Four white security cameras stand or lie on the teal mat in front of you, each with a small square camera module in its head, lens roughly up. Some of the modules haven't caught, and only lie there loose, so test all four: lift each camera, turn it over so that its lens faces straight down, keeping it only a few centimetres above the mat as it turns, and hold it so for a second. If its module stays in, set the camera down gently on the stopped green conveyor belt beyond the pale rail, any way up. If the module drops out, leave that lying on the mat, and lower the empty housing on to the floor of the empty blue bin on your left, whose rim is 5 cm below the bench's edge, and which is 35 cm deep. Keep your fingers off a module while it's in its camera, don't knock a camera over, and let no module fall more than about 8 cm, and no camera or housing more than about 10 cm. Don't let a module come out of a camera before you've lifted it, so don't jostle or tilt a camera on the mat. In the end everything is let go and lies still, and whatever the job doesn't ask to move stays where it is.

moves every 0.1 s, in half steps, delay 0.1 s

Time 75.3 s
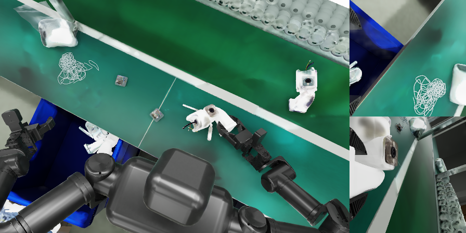C577 R551773307442527577580537547060e621708200 L352762305484578561597500525094e386655210

R501504473489514514490
R498508468485514517490
R495506476492506510490
R498504478492508510490
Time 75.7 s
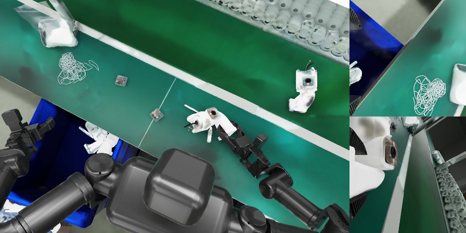C577 R551774303446528579580547538060e621707197 L352762305484578561597500525094e386655210

R499502474489514514490
R498504468487514517490
R498504468487514519490
R498504468485516519490
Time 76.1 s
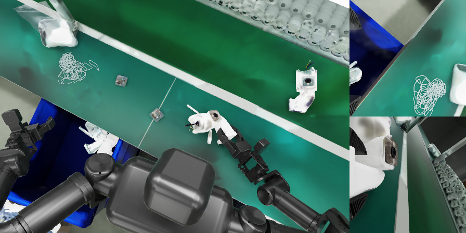C577 R552774298452529583577560523060e621706194 L352762305484578561597500525094e386655210

R496504468487514517490
R496502468487514517490
R500504467485514519490
R498504470489512518490
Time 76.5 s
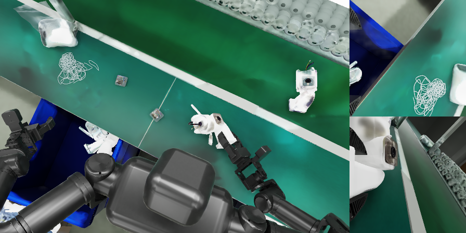C577 R553774292458531585570571509060e621704191 L352762305484578561597500525094e386655210

R496502470489514518490
R495504466486516521490
R496502470489514518490
R497502472489514518490
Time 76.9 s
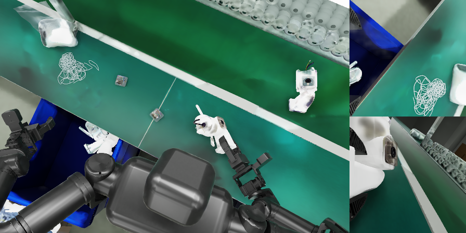C577 R553775287464533587560580495060e620703188 L352762305484578561597500525094e386655210

R496502470488516521490
R495502473491512518490
R495502473492512520490
R498502470488516523490
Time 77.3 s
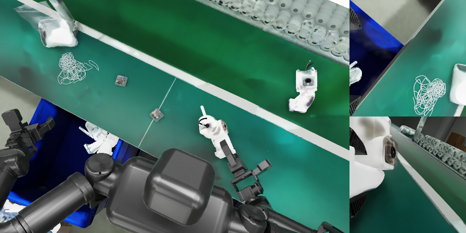C577 R553775283468534588549586485060e620702187 L352762305484578561597500525094e386655210

R495502474491512518490
R493500475492512520490
R496500470490518524490
R495498476493512518490
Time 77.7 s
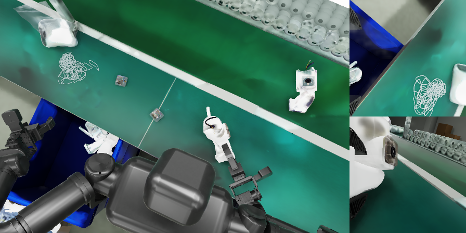C577 R554776277474536589531591472060e619702185 L352762305484578561597500525094e386655210

R493500475494512520490
R497498472493518526490
R495502476494512520490
R494498479494512520490
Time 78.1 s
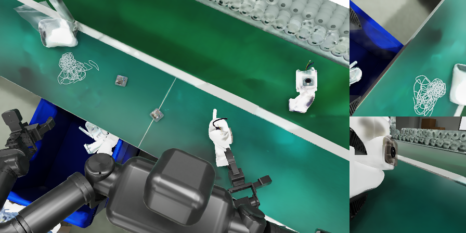C577 R554776273478537590517593466060e619702184 L352762305484578561597500525094e386655210

R497498472493518526490
R494498481495512517490
R494498481496512519490
R497498474496518529490
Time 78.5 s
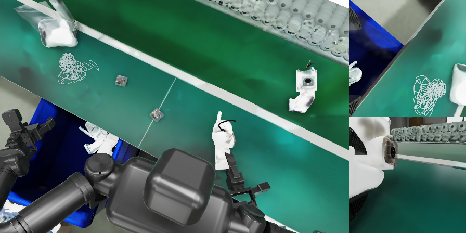C577 R554776269483538591498592461060e619701183 L352762305484578561597500525094e386655210

R496500470496520531490
R497498472498520531490
R495498474498518533490
R497496474500518533490
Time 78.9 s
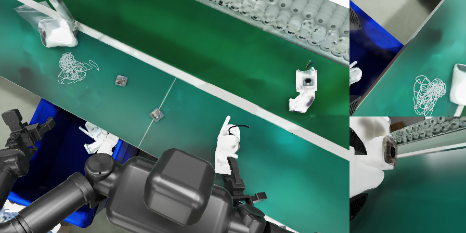C577 R554776262488537592467586461060e619699182 L352762305484578561597500525094e386655210

R500494478502520532490
R499496476502520532490
R499492476505518534490
R499492476505516534490
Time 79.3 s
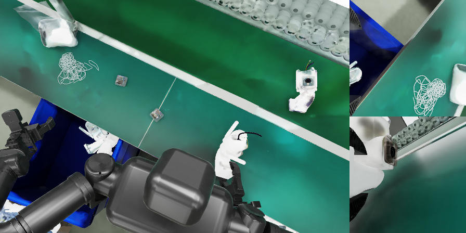C577 R554774258493532594442576470060e619698182 L352762305484578561597500525094e386655210

R501496485503510518490
R501496485503508518490
R499494484507512525490
R501498484506510519490
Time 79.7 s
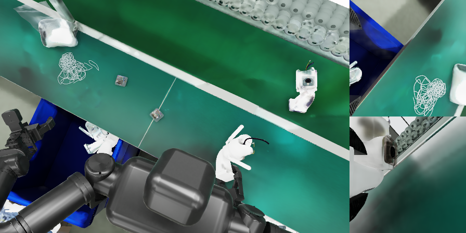C577 R555773256496528596430568477060e619697181 L352762305484578561597500525094e386655210

R499496484506508521490
R499494486509510525490
R499498486506508521490
R498496488509506527490
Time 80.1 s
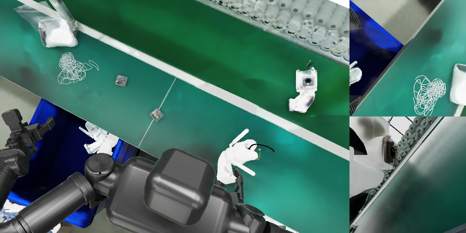C577 R555772254498523597419557485060e619700182 L352762305484578561597500525094e386655210

R500492490514508532490
R500496492517506533490
R499496494517504533490
R499496496519502533490
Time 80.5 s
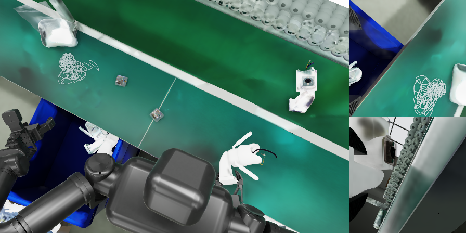C577 R555770252499509600406534496059e618707184 L352762305484578561597500525094e386655210

R498492498521502533490
R500492498520500531490
R500488498521498533490
R500486498522498530490
